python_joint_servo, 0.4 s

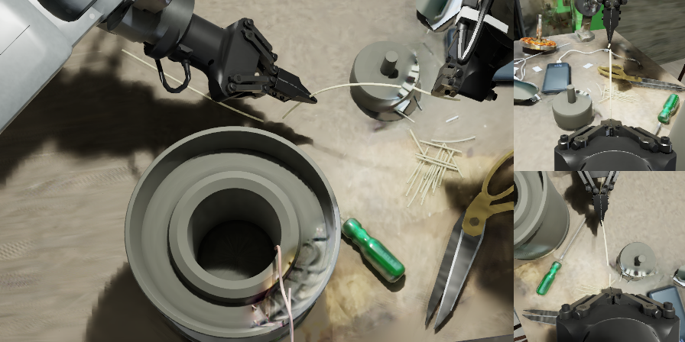R joints 107 67 -154 115 98 -26 -42, 389 -262 155, 9 14 -99, 85 -53 0, 1. L joints -21 -72 65 -65 -54 3 69, 445 -151 80, -42 -74 -53, -88 48 4, 1. Camera 132 -2 871, 30 -8 -95, -27 -96 0
right.servo_j([1.865, 1.163, -2.685, 2.002, 1.703, -0.455, -0.741])
right.gripper.move(0.001)
left.servo_j([-0.369, -1.262, 1.138, -1.128, -0.939, 0.049, 1.203])
left.gripper.move(0.001)

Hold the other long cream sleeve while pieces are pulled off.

right.servo_j([1.729, 1.124, -2.722, 2.055, 1.681, -0.419, -0.566])
right.gripper.move(0.000)
left.servo_j([-0.368, -1.262, 1.139, -1.125, -0.939, 0.049, 1.204])
left.gripper.move(0.000)
